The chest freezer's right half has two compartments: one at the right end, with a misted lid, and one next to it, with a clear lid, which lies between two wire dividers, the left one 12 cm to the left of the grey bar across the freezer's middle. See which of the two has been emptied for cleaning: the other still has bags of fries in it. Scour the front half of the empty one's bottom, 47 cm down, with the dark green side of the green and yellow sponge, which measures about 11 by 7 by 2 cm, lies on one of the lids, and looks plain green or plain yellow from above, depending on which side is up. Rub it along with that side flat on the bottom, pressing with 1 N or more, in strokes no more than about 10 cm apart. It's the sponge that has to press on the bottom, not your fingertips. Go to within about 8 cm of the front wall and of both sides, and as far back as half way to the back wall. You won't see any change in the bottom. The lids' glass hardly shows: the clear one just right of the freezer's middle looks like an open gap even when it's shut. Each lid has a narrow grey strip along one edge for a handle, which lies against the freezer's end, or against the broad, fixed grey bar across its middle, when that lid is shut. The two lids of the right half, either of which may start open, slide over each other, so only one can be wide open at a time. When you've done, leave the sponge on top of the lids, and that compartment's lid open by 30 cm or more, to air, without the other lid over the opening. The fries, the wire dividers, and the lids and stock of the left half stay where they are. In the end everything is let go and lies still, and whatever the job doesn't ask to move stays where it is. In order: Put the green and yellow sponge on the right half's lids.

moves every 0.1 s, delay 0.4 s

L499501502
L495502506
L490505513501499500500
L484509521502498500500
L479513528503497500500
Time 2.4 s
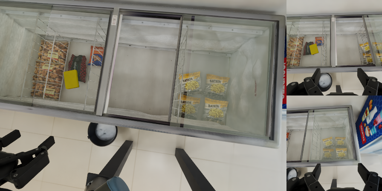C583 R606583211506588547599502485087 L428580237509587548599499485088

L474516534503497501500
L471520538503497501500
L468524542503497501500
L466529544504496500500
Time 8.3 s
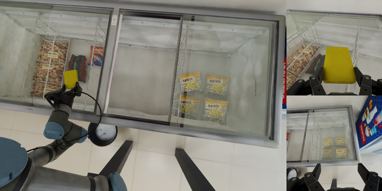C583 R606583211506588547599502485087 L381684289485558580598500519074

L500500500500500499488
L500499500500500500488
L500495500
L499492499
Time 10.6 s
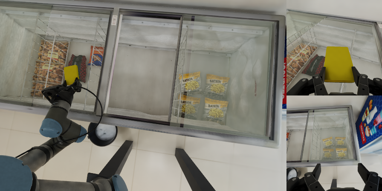C583 R606583211506588547599502485087 L388675294487560579598493521065

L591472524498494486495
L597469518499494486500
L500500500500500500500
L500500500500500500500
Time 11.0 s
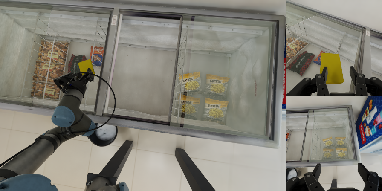C583 R606583211506588547599502485087 L412669304492563577594479526054

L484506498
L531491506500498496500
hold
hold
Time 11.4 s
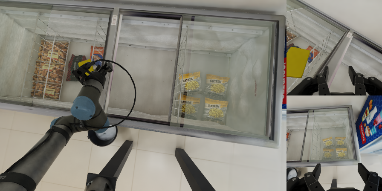C583 R606583211506588547599502485087 L425665308495565576591473530052

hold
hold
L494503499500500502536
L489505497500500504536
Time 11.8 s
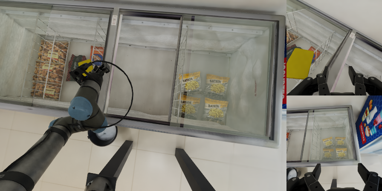C583 R606583211506588547599502485087 L433663309496565576590469531052

L484507496500500505534
L484507496500500505522
L488505498500500504510
L489505498500500504500
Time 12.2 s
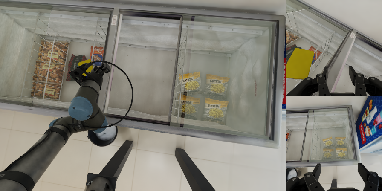C583 R606583211506588547599502485087 L432663309495565576590470531059

L488506498500500504500
L484507497500500505500
L484507496500500505500
L488505497500500504500
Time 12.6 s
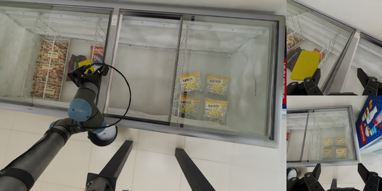C583 R606583211506588547599502485087 L427665308491564576592476531087

L488506497500500504500
L487506498500500504500
L484507497500500505500
L485507497500500505500
